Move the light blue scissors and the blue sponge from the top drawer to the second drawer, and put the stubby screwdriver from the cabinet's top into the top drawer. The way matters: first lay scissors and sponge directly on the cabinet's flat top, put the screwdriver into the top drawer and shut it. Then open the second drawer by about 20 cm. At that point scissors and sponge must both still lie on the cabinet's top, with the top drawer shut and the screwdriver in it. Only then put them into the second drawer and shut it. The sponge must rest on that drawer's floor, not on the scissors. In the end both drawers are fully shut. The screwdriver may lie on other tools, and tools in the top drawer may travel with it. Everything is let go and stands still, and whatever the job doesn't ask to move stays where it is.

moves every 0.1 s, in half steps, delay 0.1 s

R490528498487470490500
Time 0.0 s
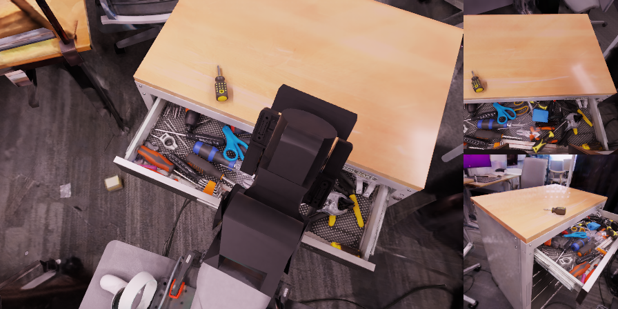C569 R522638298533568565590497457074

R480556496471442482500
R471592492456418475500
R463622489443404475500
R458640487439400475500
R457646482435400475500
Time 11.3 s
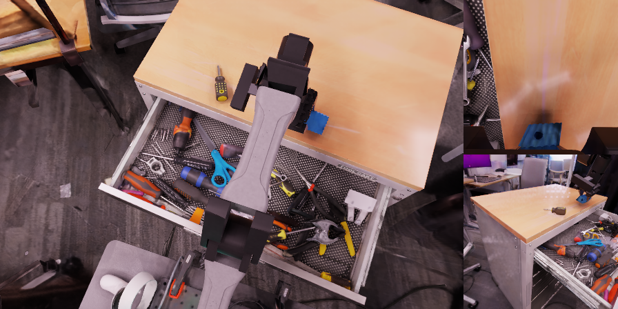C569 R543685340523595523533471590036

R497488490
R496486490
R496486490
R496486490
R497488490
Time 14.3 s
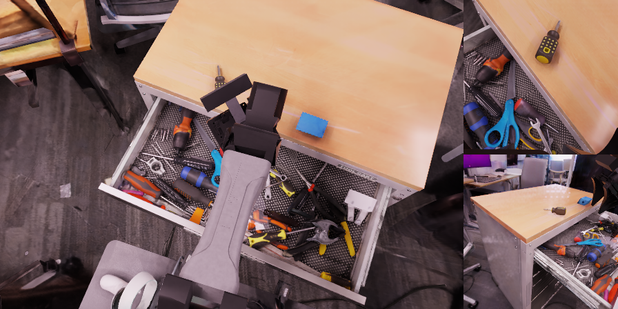C569 R505686325482581556587486548060

R427564526529492536500
R444558531522494524500
R459546537517496516500
R466552536508498512500
R475540524503498510500
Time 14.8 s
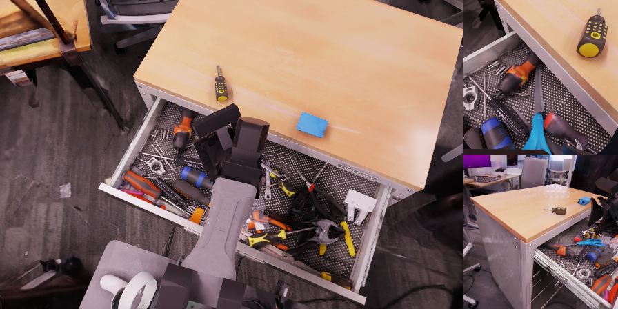C569 R493704325467572561587498549060

R483520515501500509500
R487500512503500508500
R489494511504502506500
R488494508503502508500
R488496504501502507500
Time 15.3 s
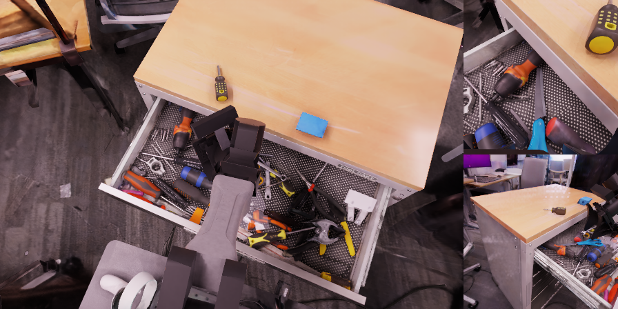C569 R492707327466572561587498549060

R488498502501500507500
R491500501
R494500500
hold
hold
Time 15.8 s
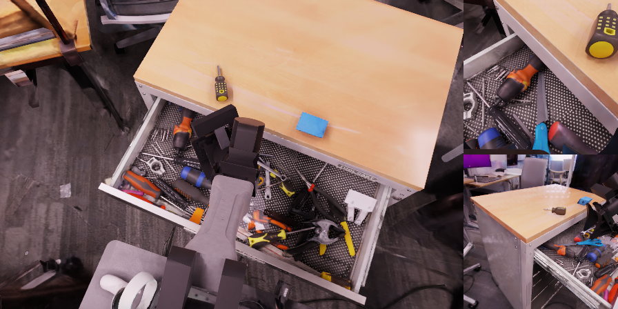C569 R490707327464570562587501549060

hold
hold
R495512517501500498474
R491522537501502498474
R486532550501502498487
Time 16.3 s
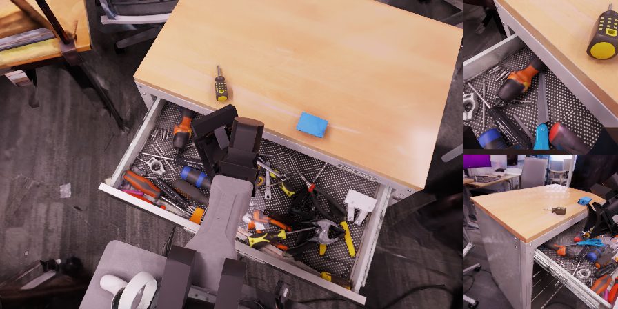C569 R490708328464570562587501549036

R487528562503502497508
R495514569509504495500
R502506574512504492500
R505506567512506492500
R507512557509506493500
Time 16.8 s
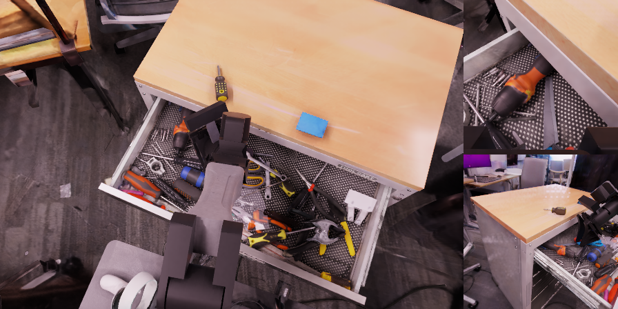C569 R484718335461571559586504552033

R507516546505506493500
R507522540503504493500
R509516530502504494500
R508512518500504494500
R509506515500504494500
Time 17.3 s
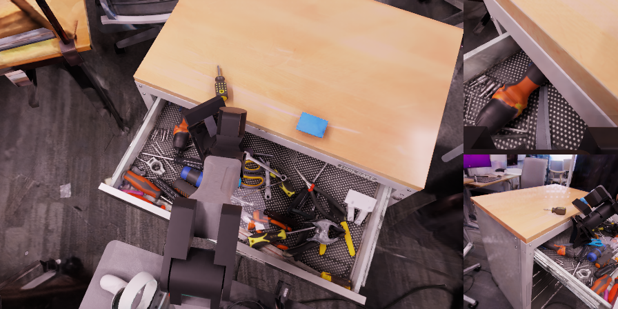C569 R483721340461570560586503552033

R512498513500504494500
R512498513500504494500
R512498513500504494500
R512498513500504496500
R510496508
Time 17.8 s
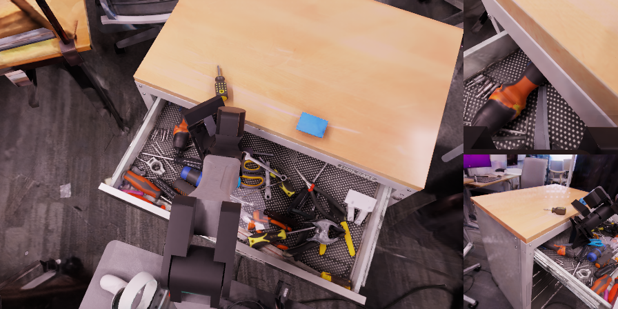C569 R483721340463570561586502551033

R506496502
R503498497
R502500496
R500500496
R500500496
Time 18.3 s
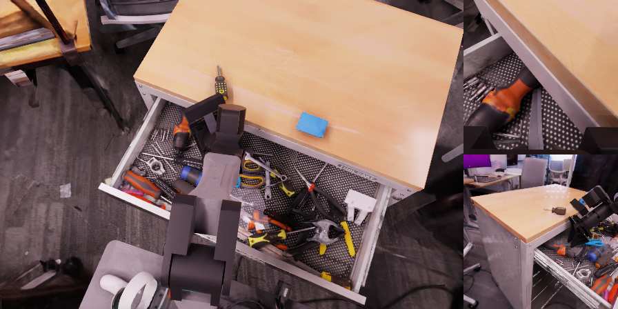C569 R484721342464570562587500550033

R500500496
hold
hold
hold
hold
